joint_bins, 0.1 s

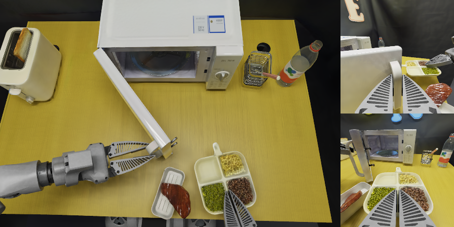R joints -159 -40 21 -151 32 0 -15, 175 -235 113, 87 19 -44, 21 -98 -1, 4. L joints 64 73 28 -123 -53 6 -34, 290 -2 182, 26 -91 -31, -96 -27 -1, 23. Base. Camera 204 -85 797, 31 4 -95, 2 -100 -3

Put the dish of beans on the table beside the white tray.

135 128 118 138 122 133 128 0 126 121 131 120 129 140 146 0 128 128 128
